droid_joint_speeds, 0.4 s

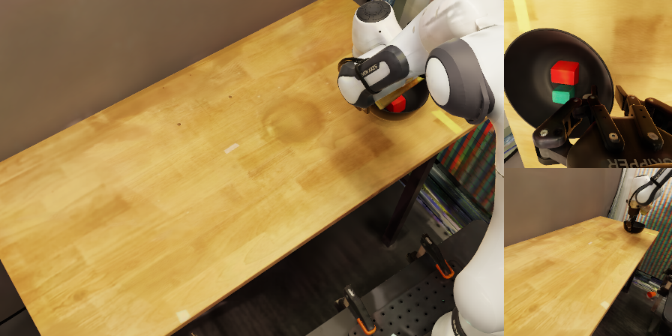R joints -9 30 -8 -117 -15 150 -7, 576 -202 50, 0 -21 -98, -7 98 -20, 29. Camera -84 556 1181, 48 -29 -83, -52 -86 0

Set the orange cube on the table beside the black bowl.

[0.01, 0.00, -0.01, -0.01, 0.01, 0.01, -0.01, 0.66]
